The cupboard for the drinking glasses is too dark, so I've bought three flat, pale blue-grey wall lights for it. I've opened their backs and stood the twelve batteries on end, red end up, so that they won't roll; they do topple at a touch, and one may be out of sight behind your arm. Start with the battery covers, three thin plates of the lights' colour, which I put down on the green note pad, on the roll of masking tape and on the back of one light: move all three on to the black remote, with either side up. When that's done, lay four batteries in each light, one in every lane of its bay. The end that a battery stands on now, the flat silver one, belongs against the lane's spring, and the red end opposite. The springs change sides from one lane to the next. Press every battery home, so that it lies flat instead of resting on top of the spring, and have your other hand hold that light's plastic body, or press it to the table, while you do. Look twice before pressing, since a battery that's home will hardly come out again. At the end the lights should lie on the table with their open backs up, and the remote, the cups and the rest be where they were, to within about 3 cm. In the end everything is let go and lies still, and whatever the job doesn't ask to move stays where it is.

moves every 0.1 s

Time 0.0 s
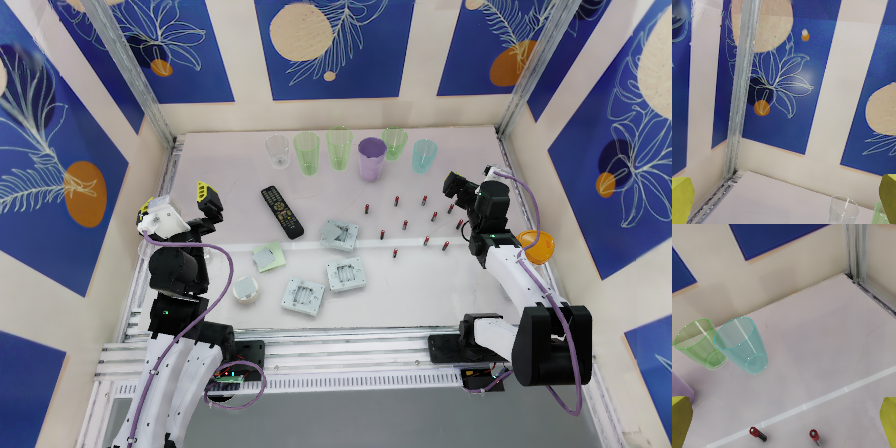C559 R586693400514534593593529476093 L419651361471481594595481525093

L502497498492500498460
L504495495484500496460
L506493492478500494471
L506497489476499493491
L504512488472497493500
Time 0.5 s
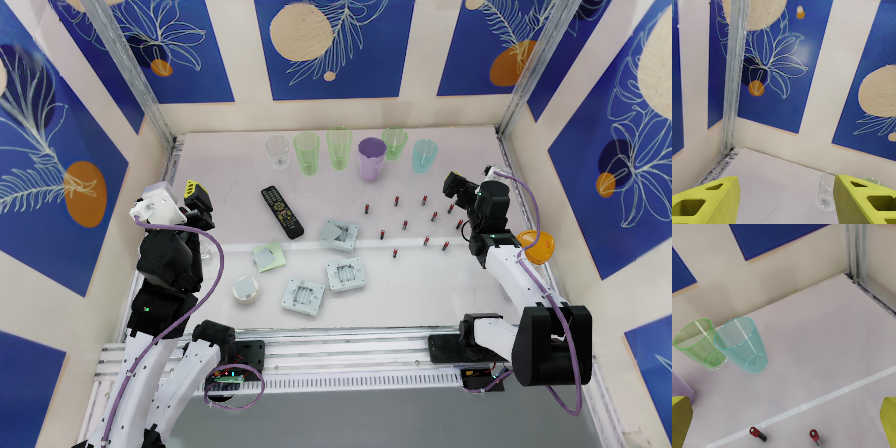C559 R586693400514534593593529476093 L422645359475498597595480524046

L503523487469496494500
L503528485468495494500
L502530482469495494500
L502535479470494494500
L501537476470494495500
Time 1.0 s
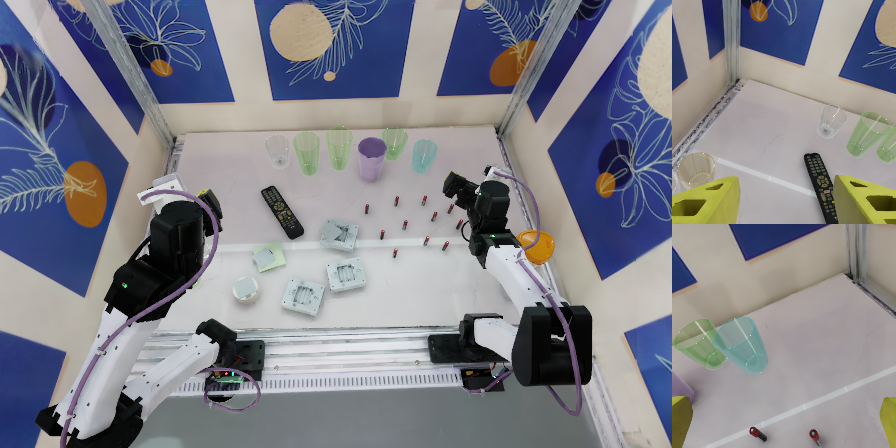C559 R586693400514534593593529476093 L428653356478535591593481530046

L502541475471495495500
L501542474471494495500
L503546474472495494500
L507547474473497493500
L506536479480498493500
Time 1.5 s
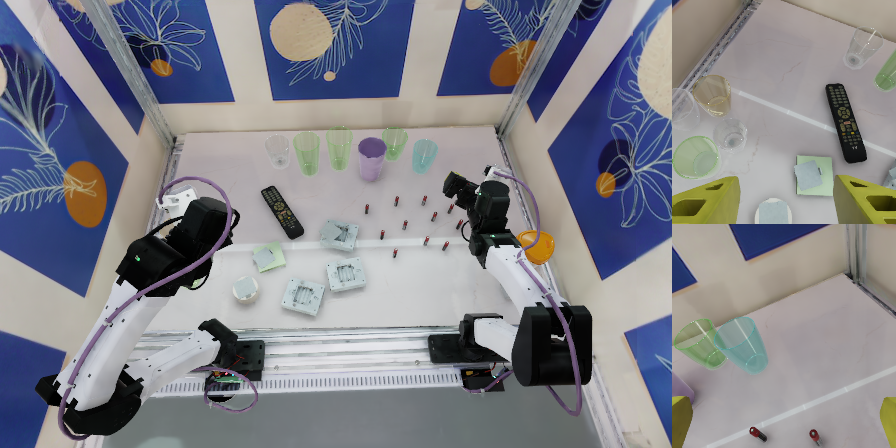C559 R586693400514534593593529476093 L431668349477564573591487540046

L507537480481499494500
L508542481480500494500
L508543482480500495500
L509545483479500495500
L508546483480499495500
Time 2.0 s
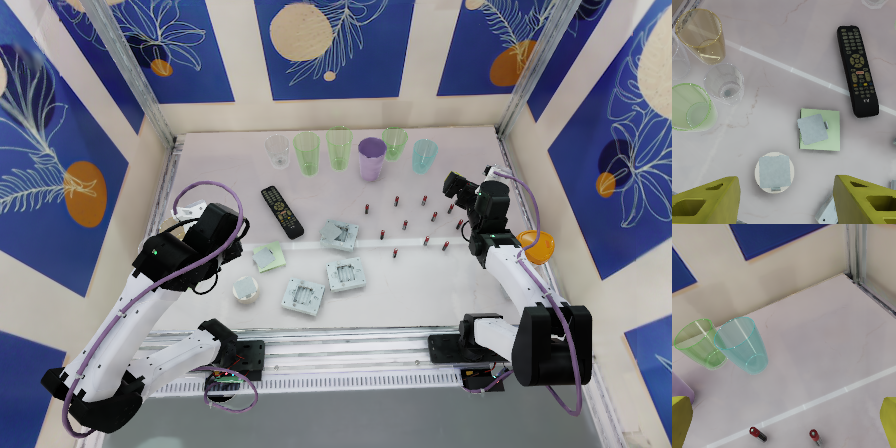C559 R586693400514534593593529476093 L434682344483579559590489542046

L507548483479499495500
L507548484480499495500
L508547486482499494500
L510547488483499494500
L509533493488500494500
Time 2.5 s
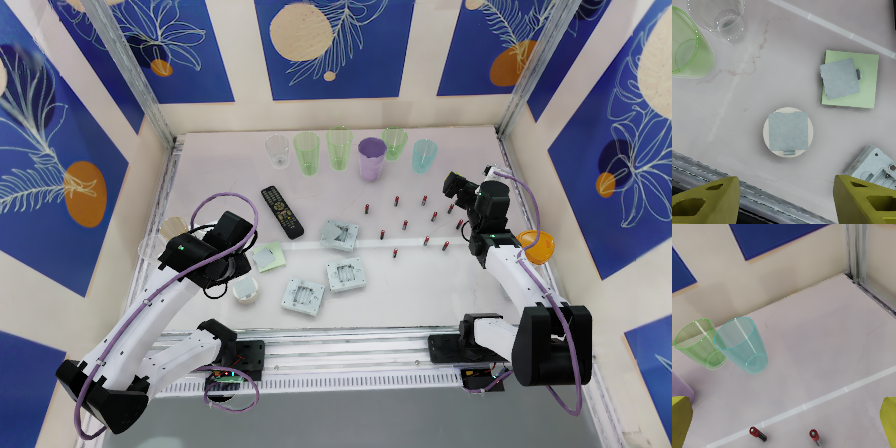C559 R586693400514534593593529476093 L436700338485591538589496545046

L509533495489500494500
L509536495489500494500
L508542493487501495500
L508533494489501496500
L508527496491501496500
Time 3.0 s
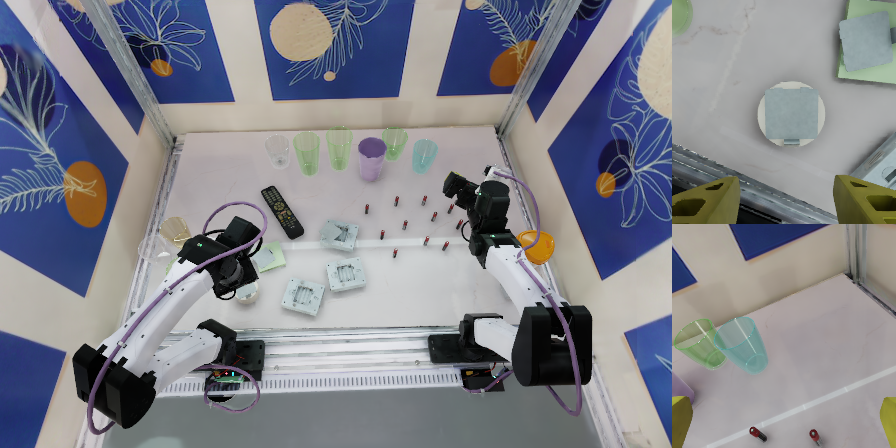C559 R586693400514534593593529476093 L438714337489596524588499547046

L507523497493501496500
L504523496493501496500
L503520496494501497500
L503516496494501497500
L503514496495502498500
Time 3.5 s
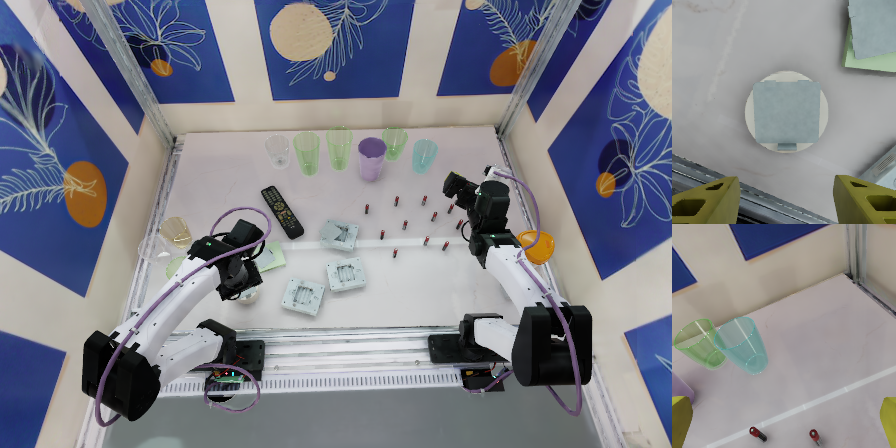C559 R586693400514534593593529476093 L440722336492598518588499547046

L502512495495501498500
L502512494494501498500
L501512494494501498500
L501512494494501499500
L501509494495501499500
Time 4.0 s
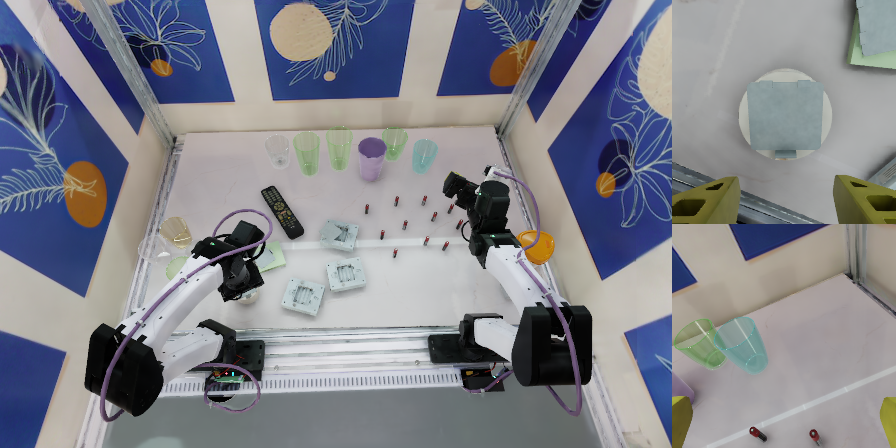C559 R586693400514534593593529476093 L440725336493599515588499547046

L501506494496501499500
L500504494496501499500
L500503493496501499500
L499503493496501500500
L499503493496501500500
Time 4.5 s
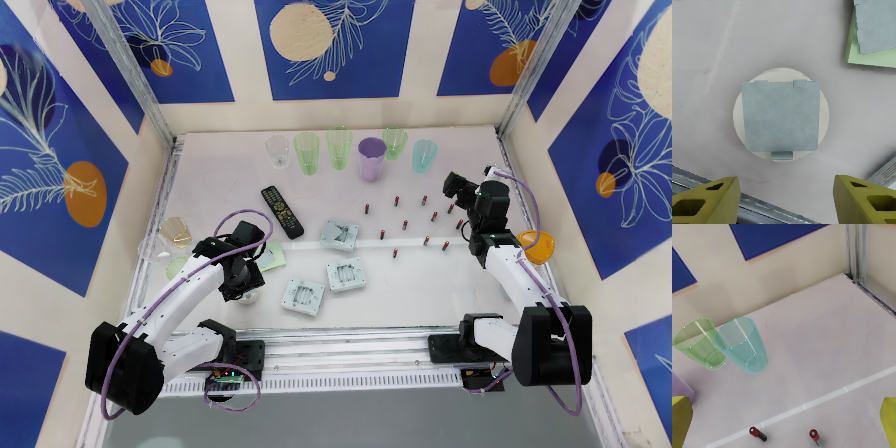C559 R586693400514534593593529476093 L440726337494599515589499546046

L499503494496500500500
L499502495
L499501496
L499501497
L499500497
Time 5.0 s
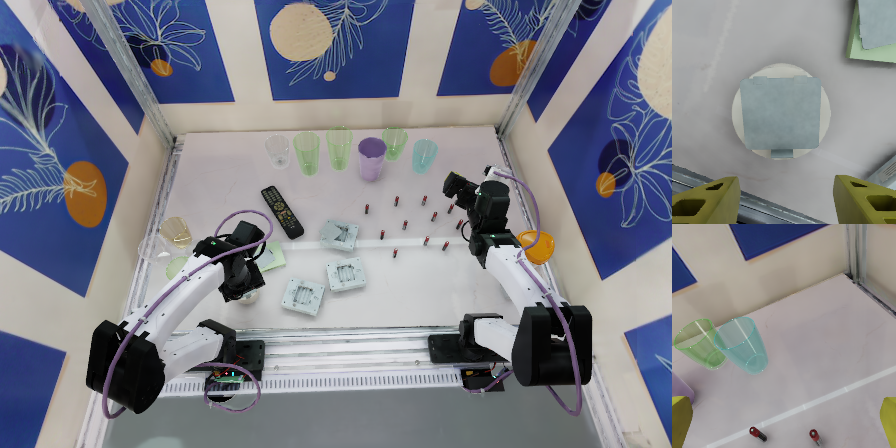C559 R586693400514534593593529476093 L441727336494599513589499546046

L498500497
L498500497
L499500498
hold
hold
hold
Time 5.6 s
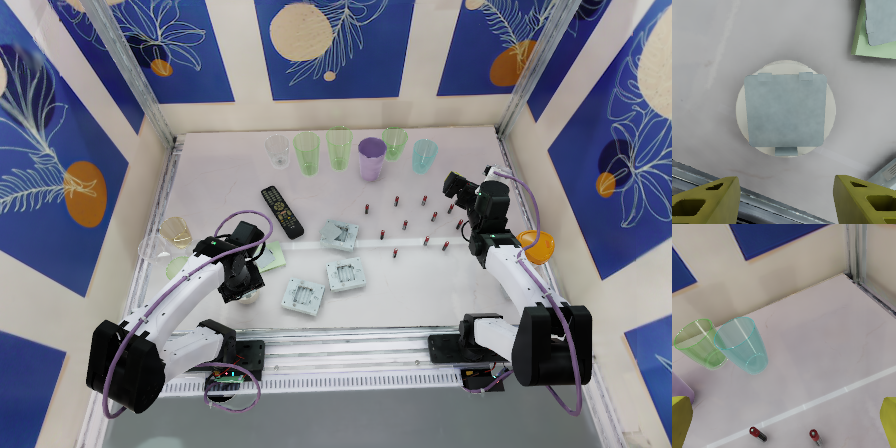C559 R586693400514534593593529476093 L440727335494599512589500546046

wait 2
L501507500
L501512499
L502516500
L504513504503500499500
L506510509505499498500
L506508510505499498500
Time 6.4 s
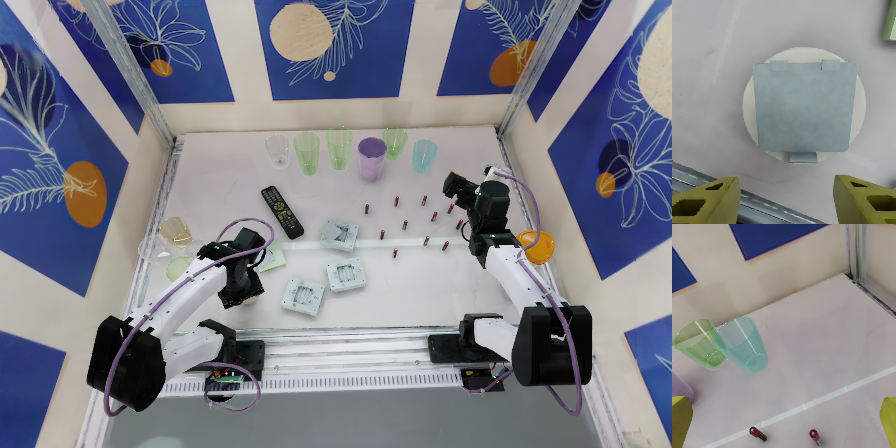C559 R586693400514534593593529476093 L439732333492599509589503546046

L506507509505499498500
L506507509504500498500
L506507508504500498500
L506507508504500498500
L505506508504500498500
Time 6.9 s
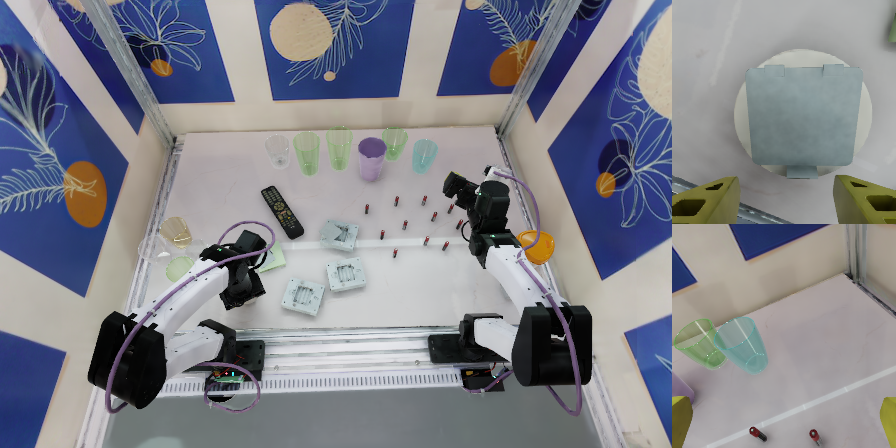C559 R586693400514534593593529476093 L439735333493599509589503546046

L505503508504500498500
L505501508504500498500
L505500508504500499500
L505500507504500499500
L505500507504500499500
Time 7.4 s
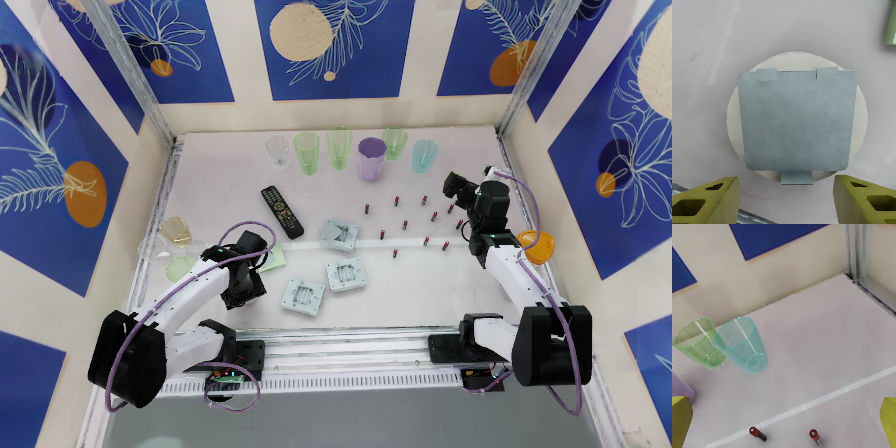C559 R586693400514534593593529476093 L440735334493599510589501546046

L504500505503499498500
L502500504
L501500502
hold
hold
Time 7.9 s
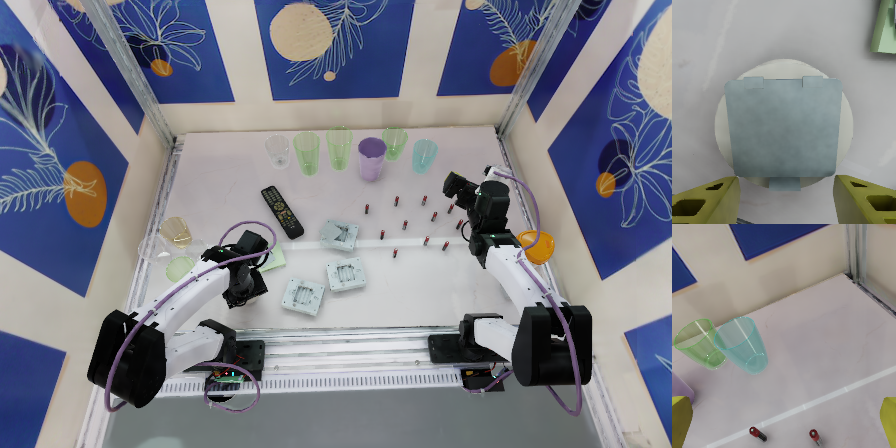C559 R586693400514534593593529476093 L441735335494599512589499546046

hold
hold
L500500500500500500461
L500500500500500500461
L500500499500500501480
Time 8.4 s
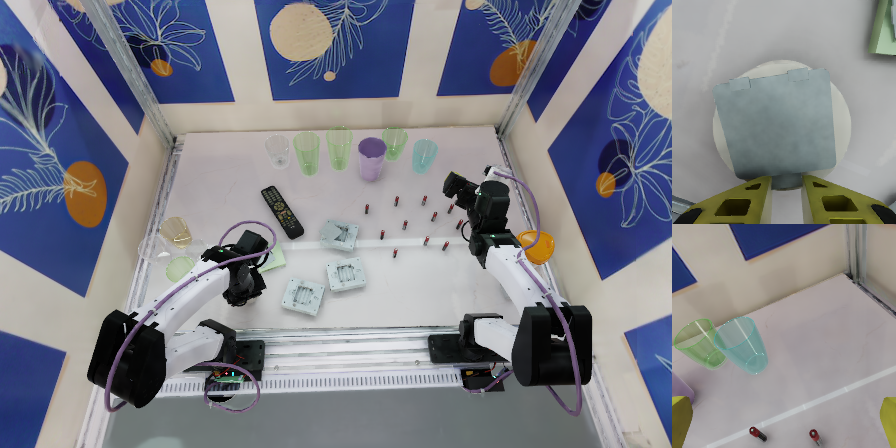C559 R586693400514534593593529476093 L441735335494599513589499547013

L499500499500500501494
L499500499500500500494
L500500499500500500494
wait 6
L500495499
L500490499
L500479499
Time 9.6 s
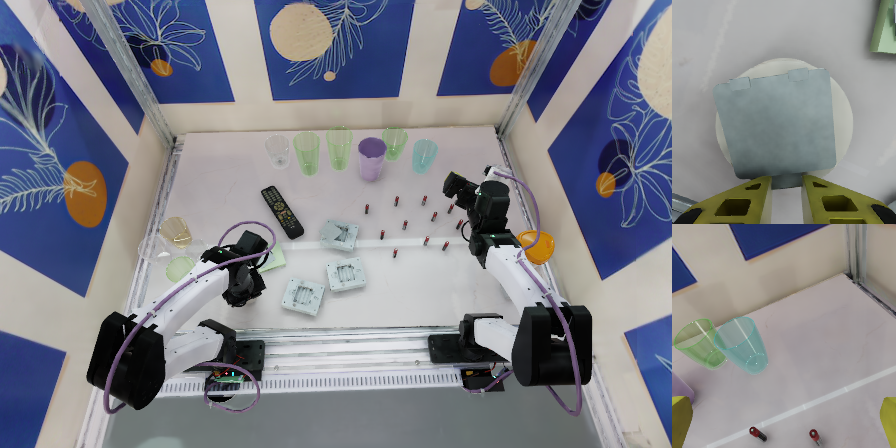C559 R586693400514534593593529476093 L441735334494599513588499547013

L500469500
L503466516
L504470529
L504477537
L502485530
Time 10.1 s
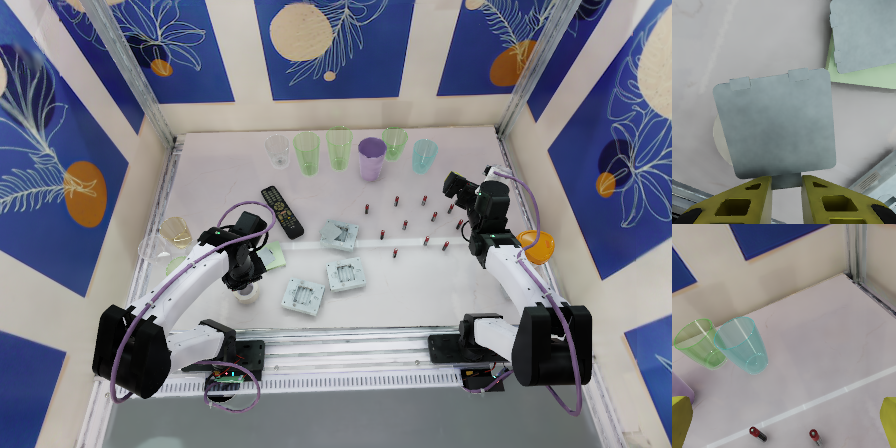C559 R586693400514534593593529476093 L442725343494599513588499548013

L503489532498502501490
L504489538
L506489548
L504492538
L505494540502503499490
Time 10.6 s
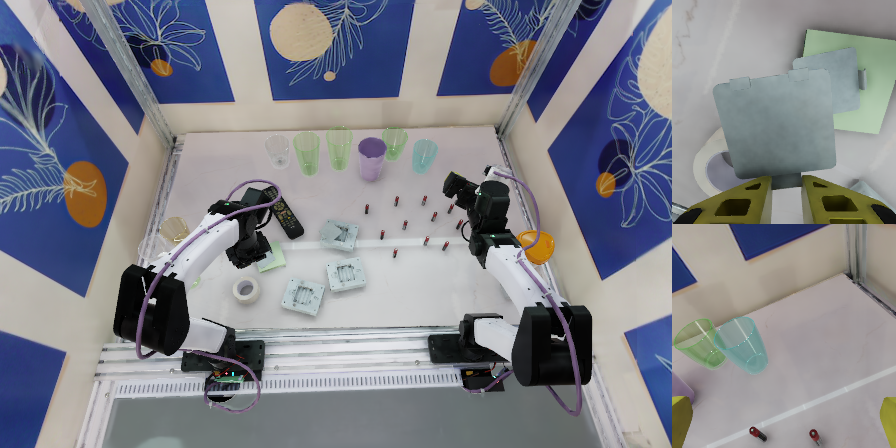C559 R586693400514534593593529476093 L444723354493599510588501548013

L505495544502503499490
L507496553502502499490
L505497544503502499490
L505498544503502499490
L505499545502502499490
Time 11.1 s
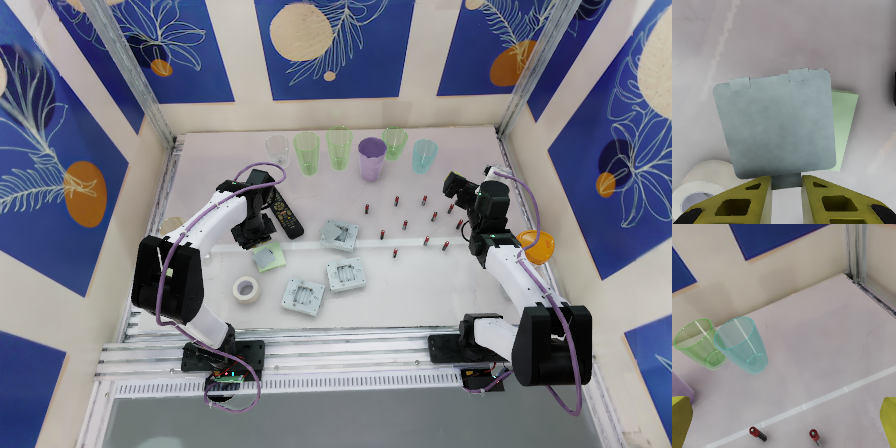C559 R586693400514534593593529476093 L446723369493599511588501547013

L506500554
L504501542
L503504540
L503505542
L504507550
